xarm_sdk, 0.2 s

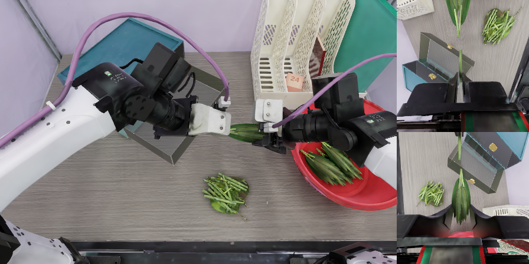R 286 -123 194, 27 79 -55, 94 -10 32, 43. L 293 55 213, 26 -44 -86, -94 9 -33, 6. Camera -7 4 707, 50 2 -86, 1 -100 -2
right.set_servo_cartesian([286.2, -123.1, 194.2, 149.6, -50.3, 108.0])
right.set_gripper_position(422)
left.set_servo_cartesian([292.6, 55.3, 213.2, -159.2, -22.9, -103.8])
left.set_gripper_position(63)

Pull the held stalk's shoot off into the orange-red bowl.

right.set_servo_cartesian([282.0, -124.2, 197.0, 148.3, -50.3, 109.7])
right.set_gripper_position(358)
left.set_gripper_position(15)
